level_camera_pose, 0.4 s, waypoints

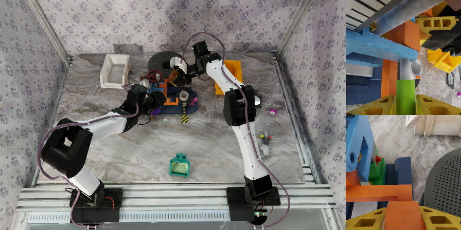R -16 836 665, -86 52 0, 1 1 100, 20. L -60 814 548, 55 50 68, 67 -74 1, 14. Camera 947, -1 87 49, 100 1 0
R496709416414552500501501600020 L485704387555550568567426501014

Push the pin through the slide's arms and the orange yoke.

R496709416414552500501501600006 L484703390551547572567426501009
